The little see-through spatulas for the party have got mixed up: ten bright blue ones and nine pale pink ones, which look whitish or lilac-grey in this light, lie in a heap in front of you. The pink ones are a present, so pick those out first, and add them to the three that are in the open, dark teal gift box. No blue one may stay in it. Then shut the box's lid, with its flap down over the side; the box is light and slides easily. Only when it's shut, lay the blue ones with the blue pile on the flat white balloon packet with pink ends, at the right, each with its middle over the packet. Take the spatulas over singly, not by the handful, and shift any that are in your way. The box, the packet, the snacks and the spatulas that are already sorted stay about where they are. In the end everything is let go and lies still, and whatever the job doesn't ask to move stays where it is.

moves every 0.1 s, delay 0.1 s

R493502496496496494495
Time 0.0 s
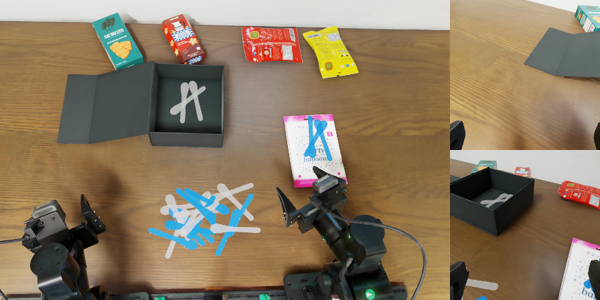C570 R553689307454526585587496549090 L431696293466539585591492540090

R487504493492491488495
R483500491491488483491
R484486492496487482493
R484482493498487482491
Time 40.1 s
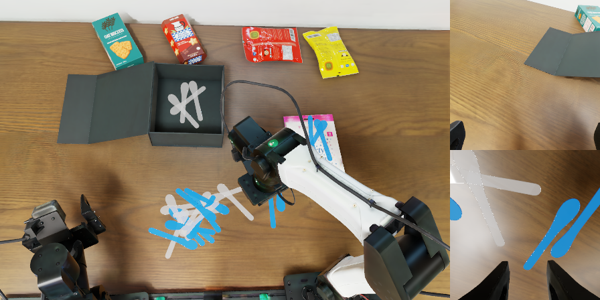C570 R536710304503600497583499555028 L431696293466539585591492540090

R469495502502486502500
R470497502502488502500
R471498502502489503500
R480500502503492503500
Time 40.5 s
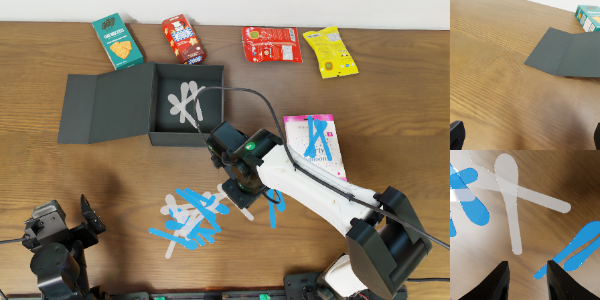C570 R528712303504600496574499567028 L431696293466539585591492540090

R487502501503495503500
R492504499502497502500
R497506495
R500508493
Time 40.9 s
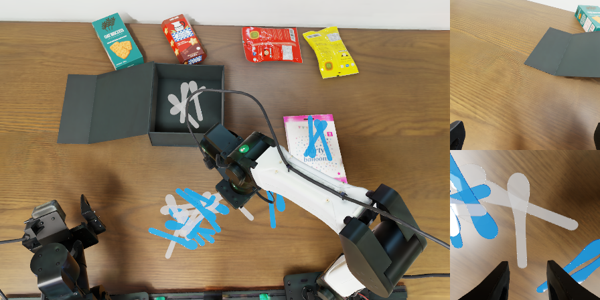C570 R525713304502600499572500569028 L431696293466539585591492540090

R499507494
R499507494
R499507494
R498504494
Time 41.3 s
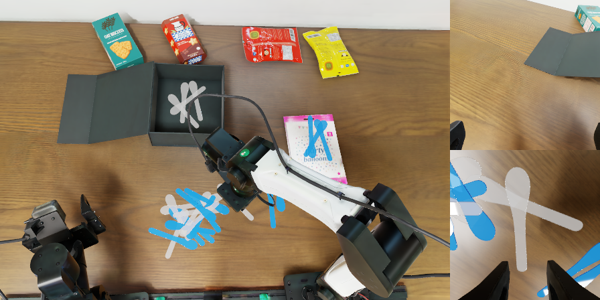C570 R526716303502600499572500569028 L431696293466539585591492540090

R497501495
R496499497
R496499497
R496499497
R496499497
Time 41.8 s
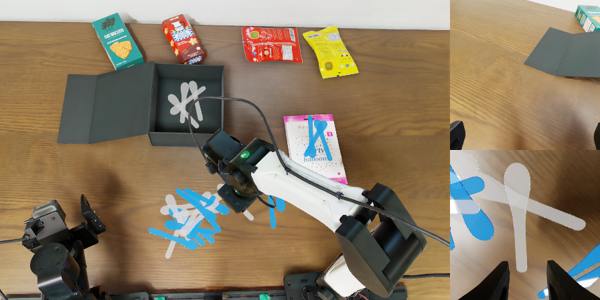C570 R526717302502600499572500570028 L431696293466539585591492540090

R497499497
R498499499
hold
hold
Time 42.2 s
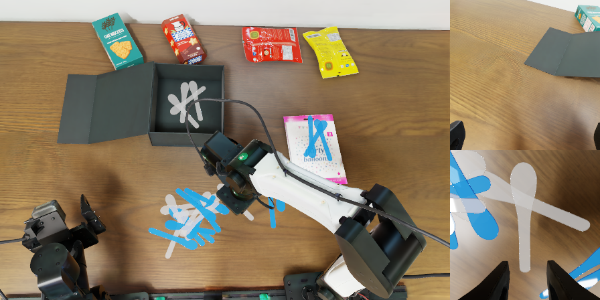C570 R526717302502600499571500571028 L431696293466539585591492540090

hold
R499513499
R498526497
R501532495
R504532494497501498500
R504523497
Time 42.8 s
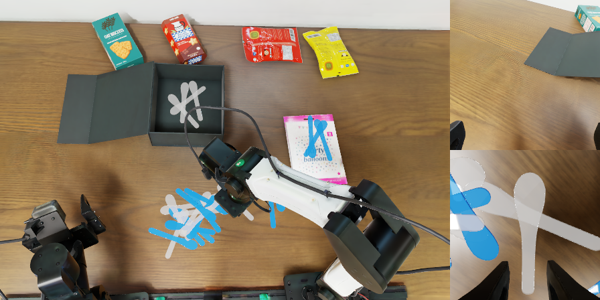C570 R524724302500600500570500572028 L431696293466539585591492540090

R504517497
R503510498
R503506498
R502504498
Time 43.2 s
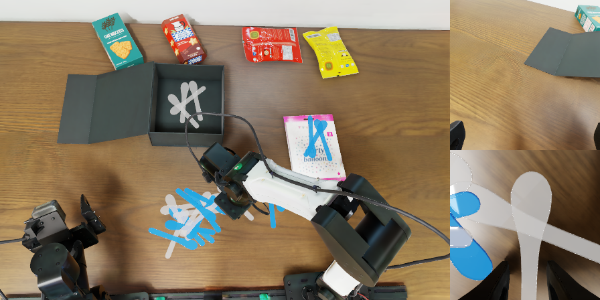C570 R525729301501600500570500572028 L431696293466539585591492540090

R503505498
R502505498
R502505498
R503505498499501499473
R503505498499501499473
R503505498498501498491
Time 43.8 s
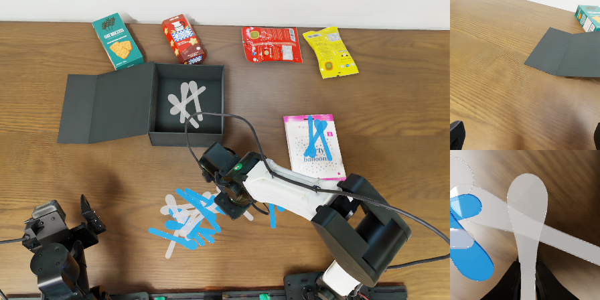C570 R524729301500600500570500572011 L431696293466539585591492540090

R504505497498501498491
R502494499498501498491
R501483500
R499460502
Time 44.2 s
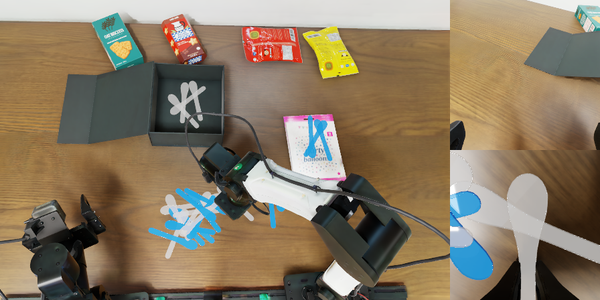C570 R526728300502600498570500572011 L431696293466539585591492540090

R492439509503501503491
R485424514506501507491
R483418516508501508491
R486442514507501507491
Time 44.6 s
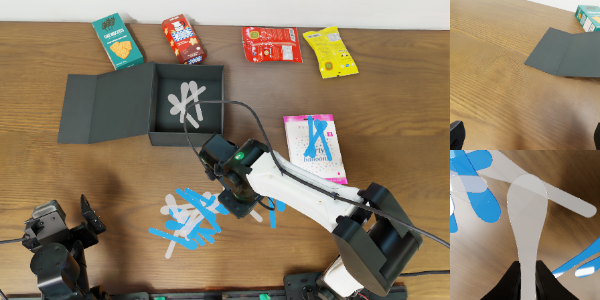C570 R527713299507600494570499572011 L431696293466539585591492540090

R489466511506501507491
R493482507504501505491
R495485506503501504491
R495485506504501504491
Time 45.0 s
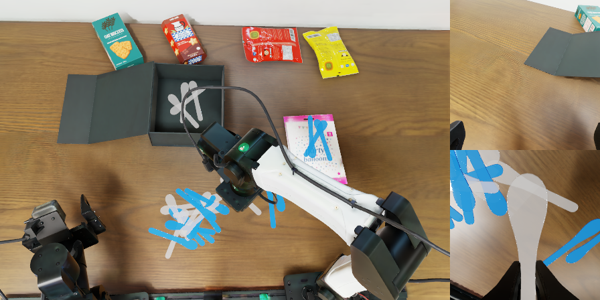C570 R526705300505600496570500571011 L431696293466539585591492540090

R494485506504501504491
R495486506503501504491
R496490504502501503491
R498495502
